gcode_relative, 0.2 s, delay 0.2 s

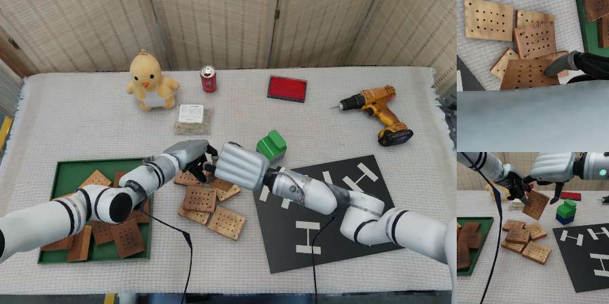R 469 -16 198, 11 34 -94, 31 88 35, 83, tips -23 77 141, -28 147 150, -37 81 95, -41 87 70, -53 92 57. L 470 17 165, -35 -64 -68, 94 -24 -26, 18, tips -3 97 117, 15 116 144, 23 82 97, 37 84 82, 59 86 88. Camera 197 -27 902, 41 1 -91, -3 -100 -2

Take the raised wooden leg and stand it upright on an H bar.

T1 G91 G1 X0.0 Y-0.9 Z-1.6 A-0.2 B0.2 C-0.2 S88.3
T2 G91 G1 X0.0 Y0.0 Z0.0 A0.0 B0.0 C0.0 S0.0
